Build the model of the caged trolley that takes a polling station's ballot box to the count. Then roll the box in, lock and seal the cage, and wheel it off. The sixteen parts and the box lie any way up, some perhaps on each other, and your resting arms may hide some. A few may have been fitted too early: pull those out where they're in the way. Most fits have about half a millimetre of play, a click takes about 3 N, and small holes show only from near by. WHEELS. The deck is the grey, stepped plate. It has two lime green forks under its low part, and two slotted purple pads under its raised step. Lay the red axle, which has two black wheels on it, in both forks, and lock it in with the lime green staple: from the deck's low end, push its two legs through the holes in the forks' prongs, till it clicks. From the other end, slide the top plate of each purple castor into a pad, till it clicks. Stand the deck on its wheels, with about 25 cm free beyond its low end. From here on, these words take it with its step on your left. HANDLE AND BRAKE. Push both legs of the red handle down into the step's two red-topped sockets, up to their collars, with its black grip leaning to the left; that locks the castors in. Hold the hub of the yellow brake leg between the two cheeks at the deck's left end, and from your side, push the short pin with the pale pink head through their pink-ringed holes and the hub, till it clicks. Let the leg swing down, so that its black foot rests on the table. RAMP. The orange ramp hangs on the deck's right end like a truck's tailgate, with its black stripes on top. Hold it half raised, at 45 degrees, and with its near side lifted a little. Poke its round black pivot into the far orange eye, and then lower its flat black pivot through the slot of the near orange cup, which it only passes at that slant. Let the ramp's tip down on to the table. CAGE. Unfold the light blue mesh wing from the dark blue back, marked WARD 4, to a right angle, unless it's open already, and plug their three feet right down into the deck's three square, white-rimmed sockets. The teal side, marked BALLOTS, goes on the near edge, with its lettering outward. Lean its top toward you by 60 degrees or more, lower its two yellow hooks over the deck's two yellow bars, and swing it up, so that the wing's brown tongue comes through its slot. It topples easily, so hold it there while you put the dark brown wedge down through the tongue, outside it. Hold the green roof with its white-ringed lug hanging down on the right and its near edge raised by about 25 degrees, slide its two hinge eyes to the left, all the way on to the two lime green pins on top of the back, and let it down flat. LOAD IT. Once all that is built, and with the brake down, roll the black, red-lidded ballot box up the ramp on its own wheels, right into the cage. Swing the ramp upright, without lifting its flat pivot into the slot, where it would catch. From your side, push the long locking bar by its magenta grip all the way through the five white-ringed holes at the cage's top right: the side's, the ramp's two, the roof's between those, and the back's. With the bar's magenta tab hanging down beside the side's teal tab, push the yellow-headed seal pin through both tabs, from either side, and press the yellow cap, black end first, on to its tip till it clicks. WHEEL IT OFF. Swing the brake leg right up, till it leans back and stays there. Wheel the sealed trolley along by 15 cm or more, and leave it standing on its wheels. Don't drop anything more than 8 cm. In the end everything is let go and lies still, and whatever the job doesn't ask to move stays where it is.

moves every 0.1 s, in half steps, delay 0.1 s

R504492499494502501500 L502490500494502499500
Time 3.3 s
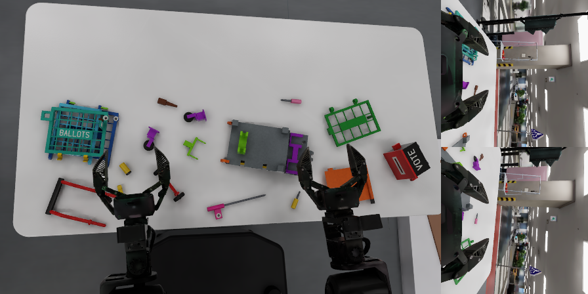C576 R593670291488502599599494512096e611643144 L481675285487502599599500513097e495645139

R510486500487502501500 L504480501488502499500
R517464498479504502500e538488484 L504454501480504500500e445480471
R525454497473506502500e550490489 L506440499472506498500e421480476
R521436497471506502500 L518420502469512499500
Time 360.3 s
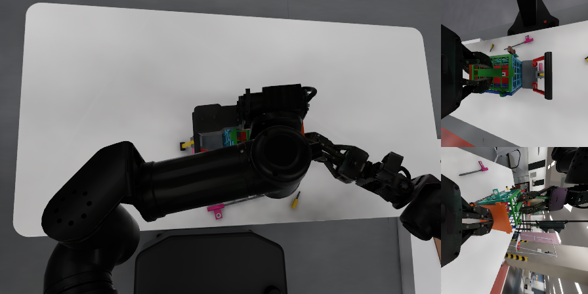C576 R579684292415524547549500587000e668611214 L556672287526597502492500600024e481615241

R494482501
R494486501
R492490498498496498500
R492488498
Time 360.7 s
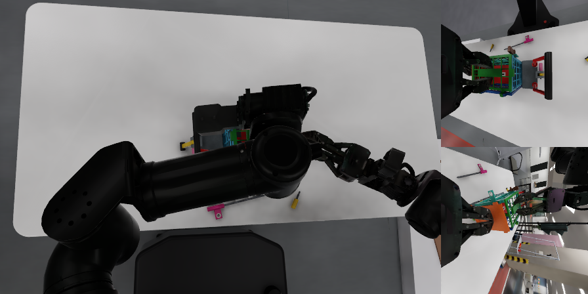C576 R577682291415526545547501588000e669608214 L556672287526597502492500600024e481615241

R494486501501498496500
R492490500499498496500
R494490501
R492490500
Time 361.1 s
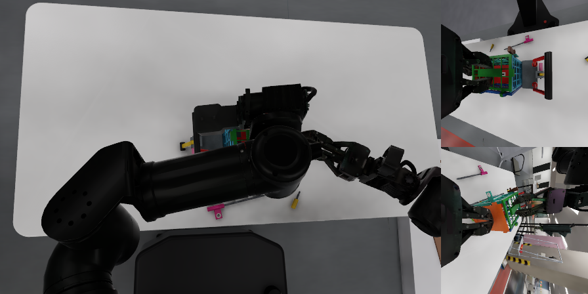C576 R576681291415529544546500589000e670606214 L556672287526597502492500600024e481615241

R494492499
R494492499
R494492499
R494492499
R494492499
R496494499
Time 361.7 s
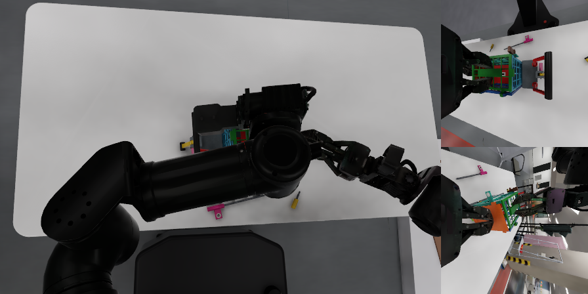C576 R576680292415529544546500589000e670605214 L556672288526597502492500600024e480615241

R496496499
R496496499
R496496499
R496498499
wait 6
R508496493
R517494489
R528480484
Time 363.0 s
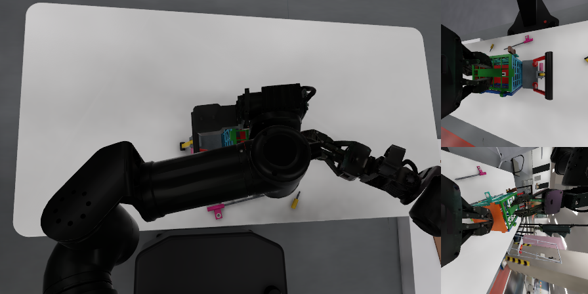C576 R576678290414527543545500589000e671604213 L556672288526597502492500600024e480615241

R536472484
R533462489492510498500
R519456490486516499500
R504458491479522502500
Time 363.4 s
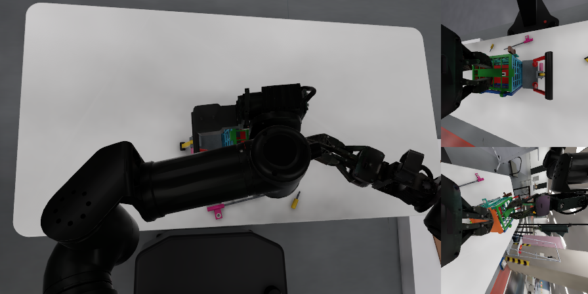C576 R579671287415528544547504588000e675599209 L556672288526597502492500600024e480615241

R499464494475526503500
R494472488473526502500
R494476488471528502500
R491480486471528502500
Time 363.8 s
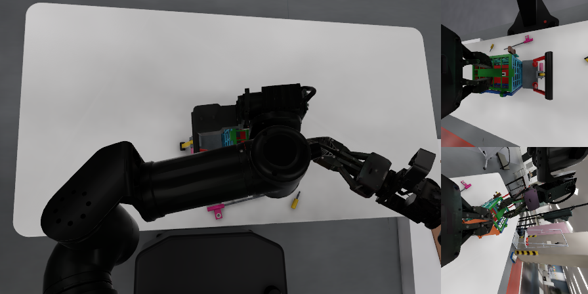C576 R576664285422534553561521576000e679592203 L556672288526597502492500600024e480615241

R489480483471526502500
R486484480470526504531
R486486480473528502531
R482492478473528502526
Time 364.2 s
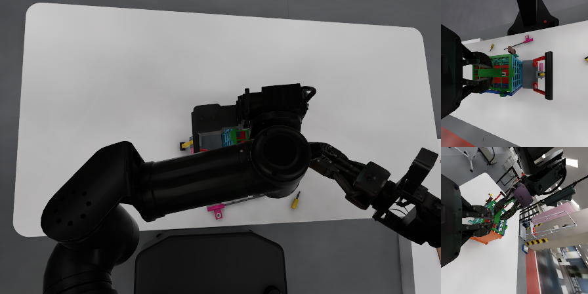C576 R571659280433545559574540554021e680589201 L556672288526597502492500600024e481615241

R481492475471526502510
R477494474470524504500
R475496474472526504500
R475502474472526504500
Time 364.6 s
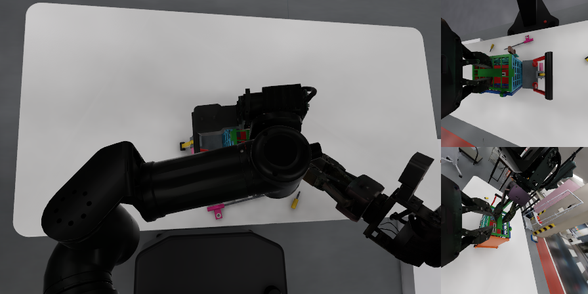C576 R566656276443554561580552530030e679591205 L556672287526597502492500600024e481615241

R472506467470524504500
R474510470469526503500
R471512467469526503500e470552534
R471516467470524504500e462562534
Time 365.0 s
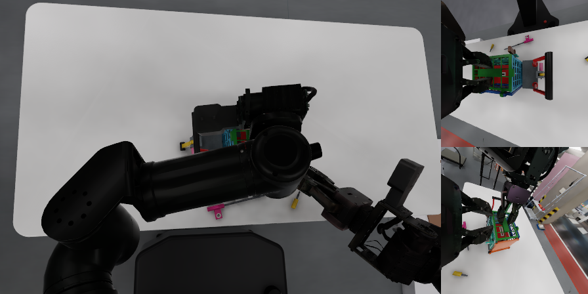C576 R560656270452565559581558503030e673599213 L556672287526597502492500600024e481615241

R471518467470526506500
R472522467469526503500
R469524464469524503500
R471528467470526504500
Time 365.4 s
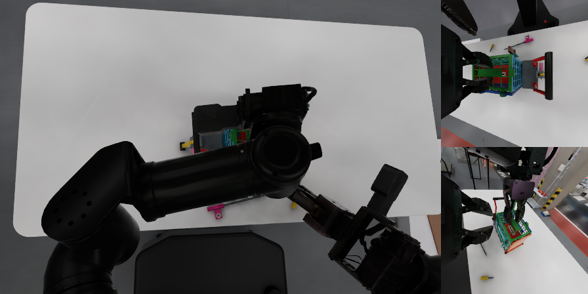C576 R554658264458573553577560479030e665609219 L556672287526597502492500600024e481615241

R471532467469526503500
R472538467469526503500
R474538472470526504500
R476544470469526501500
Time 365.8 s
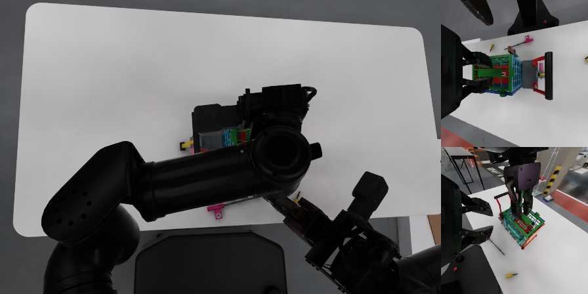C576 R547662258463582545568556453030e651621225 L556672287526597502492500600024e481615241

R477546472469526501500
R479548475469526503500
R481550475469526503500e445498537
R484552478471524500500e448498531
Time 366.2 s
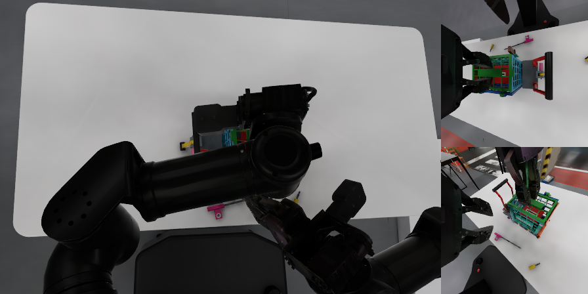C576 R541670252466589532554546429030e638629228 L556672287526597502492500600024e481615241

R484552482473524500500
R488560481469526501500
R490564479469526501500
R491568484471526502500
